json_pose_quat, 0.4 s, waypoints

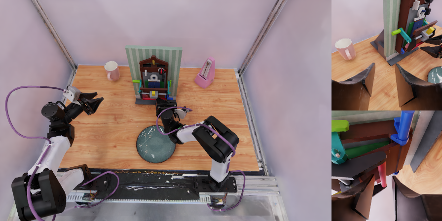R 392 -20 133, 97 14 -21, -22 3 -98, 32. L 332 253 255, 80 -60 4, -60 -80 -1, 38. Camera -120 -49 917, 50 -1 -86, 1 -100 2
{"right": {"position": [0.392, -0.020, 0.133], "rotation": [0.485, -0.573, 0.527, -0.399], "gripper": 0.032}, "left": {"position": [0.332, 0.253, 0.255], "rotation": [0.228, 0.656, -0.223, 0.685], "gripper": 0.038}}

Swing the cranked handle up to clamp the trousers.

{"right": {"position": [0.403, -0.017, 0.131], "rotation": [0.484, -0.578, 0.519, -0.402]}, "left": {"rotation": [0.227, 0.655, -0.224, 0.685]}}
